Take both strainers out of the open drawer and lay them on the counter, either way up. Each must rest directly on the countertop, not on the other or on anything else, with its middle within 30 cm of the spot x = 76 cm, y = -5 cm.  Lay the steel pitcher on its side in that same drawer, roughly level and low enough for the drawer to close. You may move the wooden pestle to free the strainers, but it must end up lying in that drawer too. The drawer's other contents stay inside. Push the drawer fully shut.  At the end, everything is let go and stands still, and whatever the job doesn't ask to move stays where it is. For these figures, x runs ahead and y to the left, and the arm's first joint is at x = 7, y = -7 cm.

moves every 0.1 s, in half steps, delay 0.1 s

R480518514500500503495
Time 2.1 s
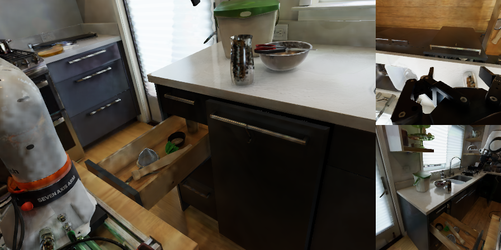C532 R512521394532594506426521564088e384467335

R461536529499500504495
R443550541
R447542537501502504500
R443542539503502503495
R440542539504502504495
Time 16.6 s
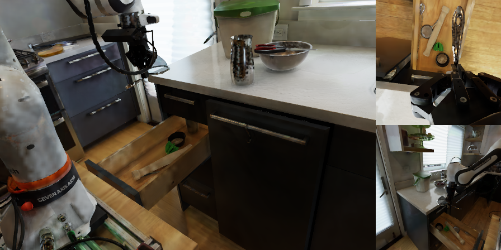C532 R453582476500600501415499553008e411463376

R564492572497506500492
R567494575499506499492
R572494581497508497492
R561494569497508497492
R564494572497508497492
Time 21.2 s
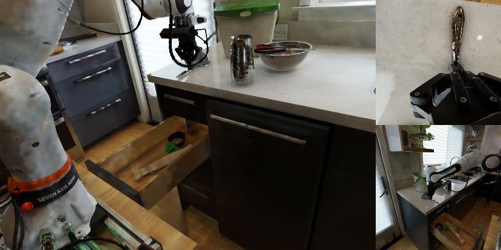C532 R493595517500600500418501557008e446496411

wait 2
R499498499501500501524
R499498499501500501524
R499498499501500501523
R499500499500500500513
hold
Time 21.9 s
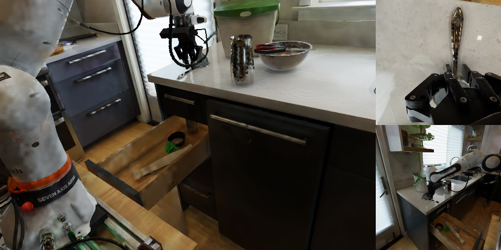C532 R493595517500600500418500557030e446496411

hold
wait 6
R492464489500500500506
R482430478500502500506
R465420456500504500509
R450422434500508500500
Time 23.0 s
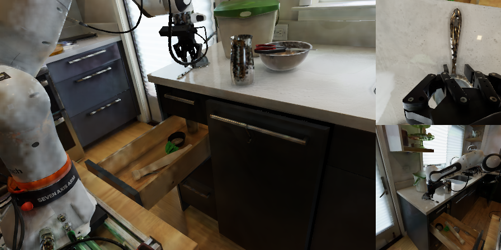C532 R492590517501600500417500556038e445492409

R441438418499512501500
R434462405499516501500
R432480401500518500500
R431494400501518499500
R448498420501514499500
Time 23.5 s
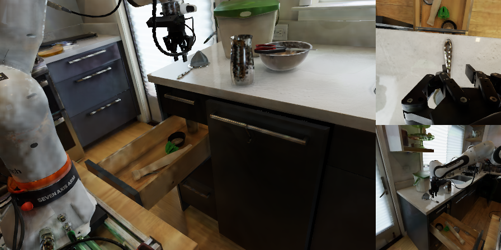C532 R481582504499600499421500561043e437480400

R448498420503516500505
R448496420504516499505
R442496414504518499500
R455494430504516499500
R452496427506516497500
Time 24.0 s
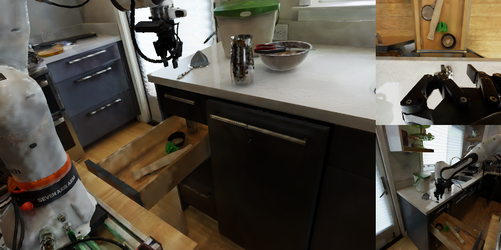C532 R473583493499600498424501566048e430472392

R452502424506518497500
R446508416506520497500
R459506431504516496500
R460514433504516496506
R460522433506518497506
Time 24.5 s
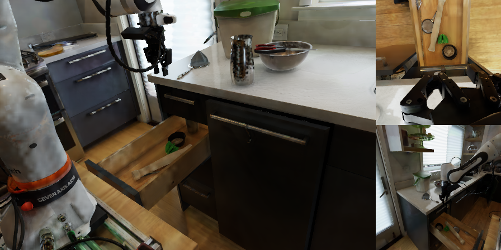C532 R463586480499600498430501571049e421466384

R456532428506518497505
R466524441506516497500
R468532444506516497500
R470540449506516497500
R467554446506516497500
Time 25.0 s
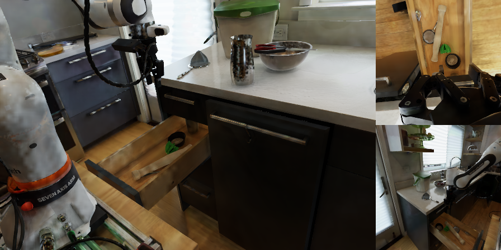C532 R456593469499600498435501576054e416464379

R474542459506514497500
R478550463506514497500
R481554469506514497500
R479566467506514497500
R485556476504512499500
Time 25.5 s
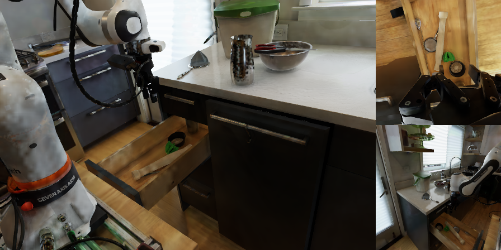C532 R451605461499600499439501579054e416464379

R488566479503510497500
R490574484503510497500
R492586483503510497500
R495572489503508500500
R495576489503510500500
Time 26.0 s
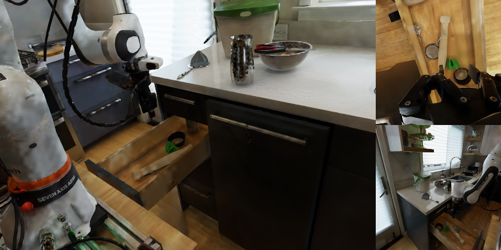C532 R448617455500600498442501582054e420466383

R496580490503510500500
R495586486504510499500
R493574490503508500500
R493568490503508500500
R496558496503508500500
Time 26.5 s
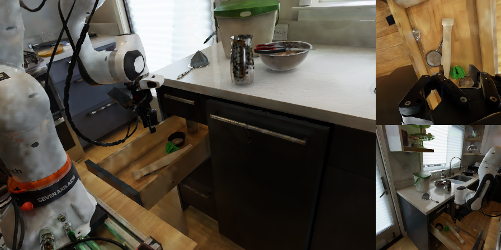C532 R446631451499600498445501583054e428471391

R499550499504508499500
R499544499504508499500
R500536500503506497500
R501530501503506497500
R503526503503506497500
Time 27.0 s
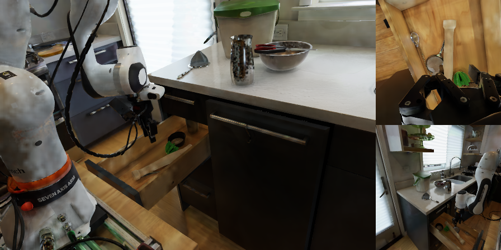C532 R445638449499600498447501585054e431475397

R504524504504506499500
R504522504
R504522504
R504518504
R506512506
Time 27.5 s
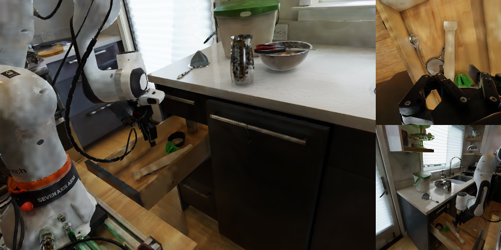C532 R445642448499600499448501585054e432477399

R506508509
R507504510
R507504510
R507504510
R507504507
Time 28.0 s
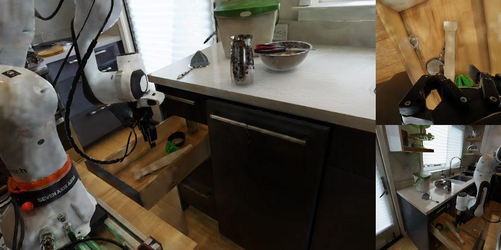C532 R445642448500600500448500586054e432478400

R506504506
R504502504
R503502506
hold
hold
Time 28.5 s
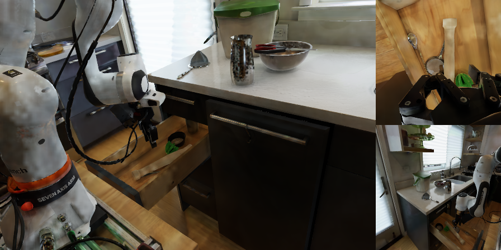C532 R445643449500600500449500586054e432479401

hold
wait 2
R496528496
R492558491499498501500
R490564493
R489582494
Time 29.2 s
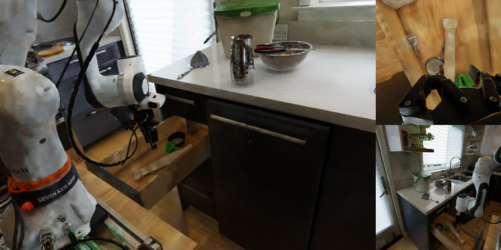C532 R445647448500600500449500586054e433482405

R493588498
R496574501
R497572503
R500564506
R503556506
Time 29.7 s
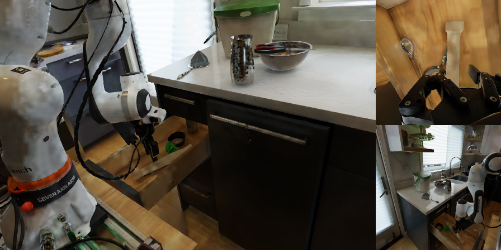C532 R443660447499600499448500585054e434492415

R503540506
R503534506
R503530506
R504526504
R504524504
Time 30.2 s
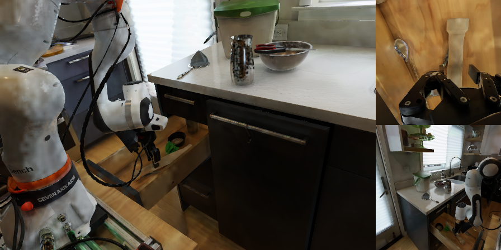C532 R443667447499600499448500585054e434498420

R503524503
R501522504
R501522504
R501518504
R503512506
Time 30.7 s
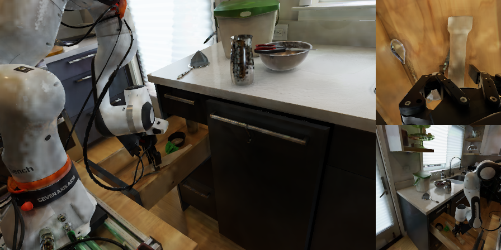C532 R443671447499600499447500585054e435502423

R504506504
R504502504
R503500503
hold
hold
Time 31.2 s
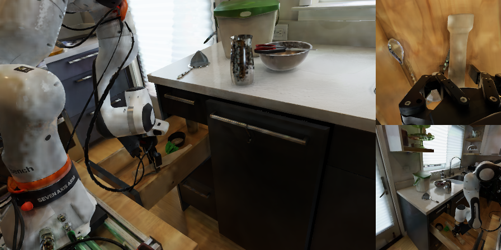C532 R443672448499600500448500585054e435503423

hold
hold
hold
hold
hold
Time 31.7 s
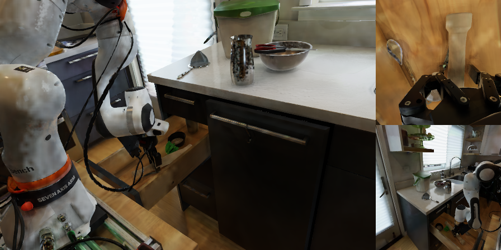C532 R443672448500600500449500586054e434503424

R501500499500496500460
R501500499500496500460
R501500499500498500460
R501500499500500500460
R501500499500500500465
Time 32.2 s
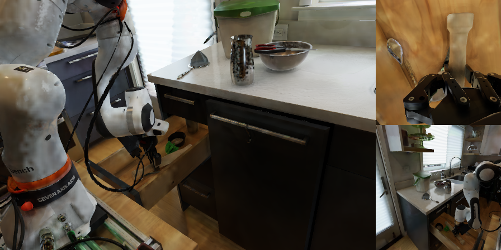C532 R443672448500600500448500585035e434503423

R500500500500500500465
R499500499500500500465
R499500499
R499500499
R499500499
R499500499
R500472494
R502444490
R500416489
R500390489
R487376490500496500490
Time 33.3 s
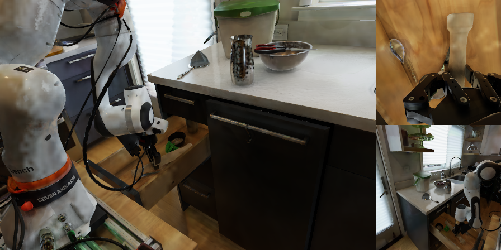C532 R444667448500600501448499585035e434499421

R472372491503490503490
R442398498506480509490
R419426500508470511490
R436454497506474509490
R434472500508470509490
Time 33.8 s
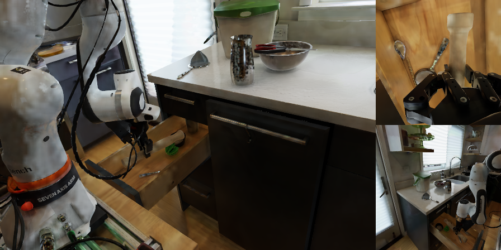C532 R436654449496600504440494580035e432488413

R428480511513466510490
R442480512511472509490
R445502512511474509490
R449522513511476509490
R462548512508482509490
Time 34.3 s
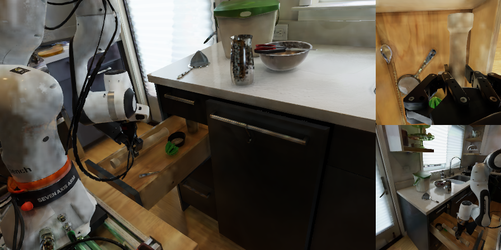C532 R424653451490599509428487568035e431488413

R472564508506488506490
R487562512503492503490
R498558516
R501550518
R504542518
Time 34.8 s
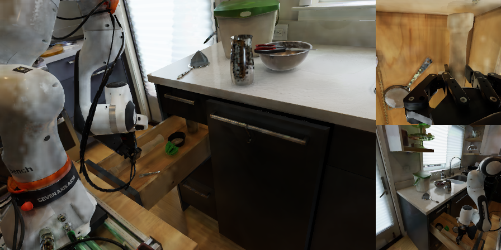C532 R420664450487599510424483563035e433498421

R503534517
R503528517
R503520517
R503518517
R501516516
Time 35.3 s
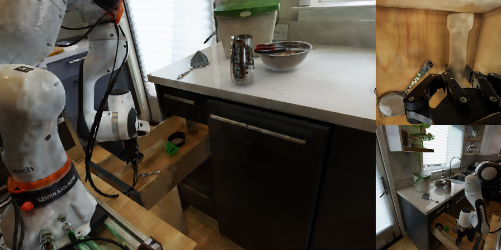C532 R420669450487599510424483563035e433504425

R503518514
R503512514
R503508514
R501502516
R501500513
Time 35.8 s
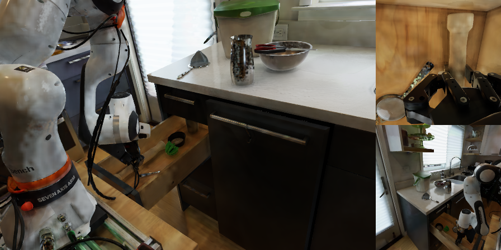C532 R420671450487599510424483563035e433506426

R501500513
R501500513
R500500511
R500498508
hold
hold
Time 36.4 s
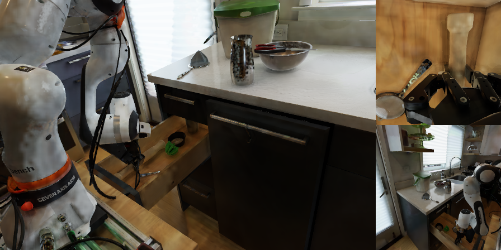C532 R420671452487599511423483562035e432506426

hold
hold
R500500497499502501517
R500500497499502501517
R500500497499502501517
R500500497499502501510
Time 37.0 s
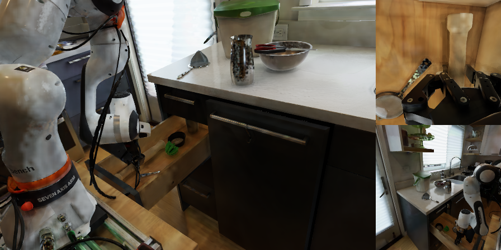C532 R420671452487599511423483562051e432506426

hold
hold
hold
hold
hold
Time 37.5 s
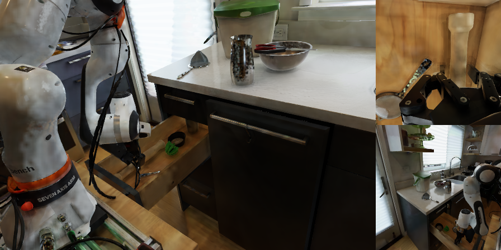C532 R420671452487599511424483563052e432506426

R496498499
R496498501
R501462496
R509428492
R527404485497512497500
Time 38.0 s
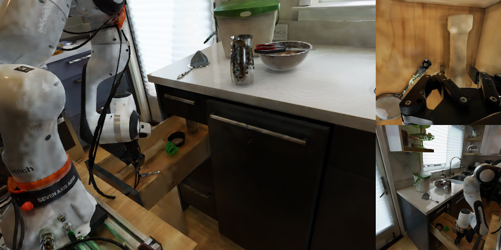C532 R420670452486598511424482563052e434504424

R544388474496526496500
R552402467492536494493
R553420463490544493493
R549444464489548494491
R544460468489550494500
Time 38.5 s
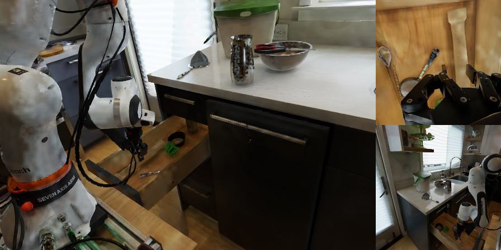C532 R430656450491599509439487578044e435491414

R544470471489550494494
R547474471489550494500
R534480478493536496500
R534480478494534494500
R532482478494532494500
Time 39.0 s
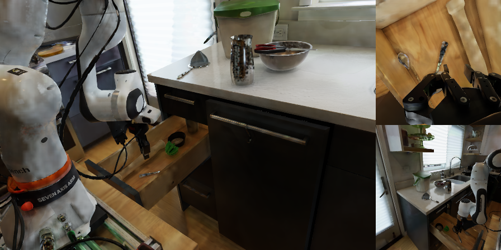C532 R438653447495600505461494592038e434487410

R532482478494532494500
R522482482494524494500
R516482485496520496493
R513484488496518496493
R514484486496518496495
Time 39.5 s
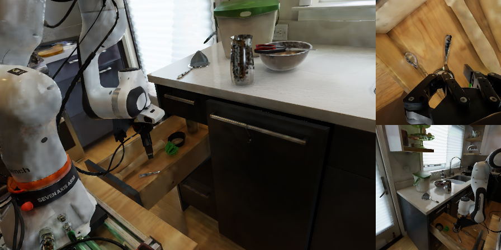C532 R443652445497600503476497597031e434485409

R516484488496518496500
R517484486494518494500
R514484489496518496500
R510486493496512496500
R504488496499508496500
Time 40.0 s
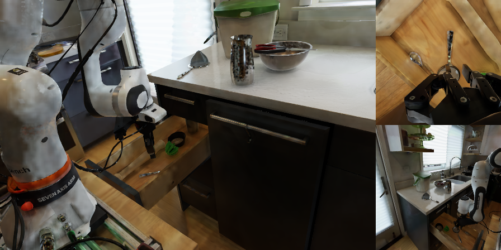C532 R446652443499600500486500599031e433484408

R500490497
R500490497
R499490499
R500490497
R497492497
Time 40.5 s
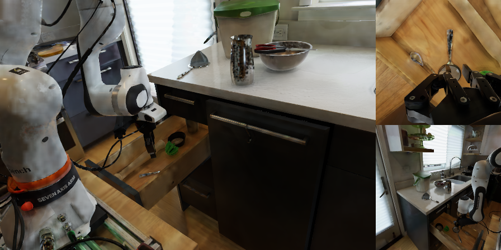C532 R446651443500600500488500599031e432484408

R496492496
R499494496
R501496496
hold
hold
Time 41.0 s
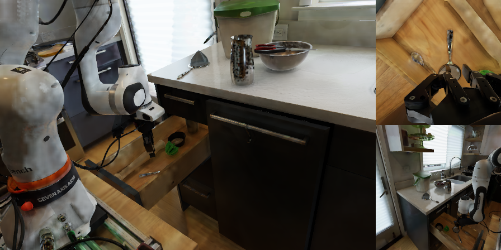C532 R446650443501600500488500599031e430483408

hold
hold
hold
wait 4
R500534503
R500564503500498500500
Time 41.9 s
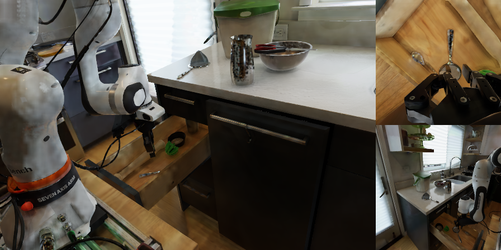C532 R446650442501600500488500599031e431484409

R500572503
R501590507
R504594510
R505590514
R505570514
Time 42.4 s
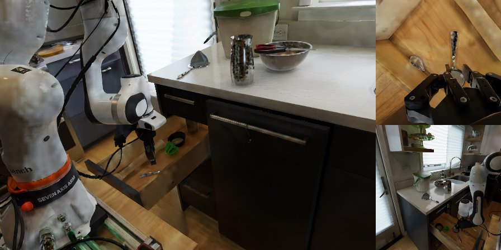C532 R445659441500600499487500599031e433490414

R505562514
R505554514
R505550514
R505546511
R504544510
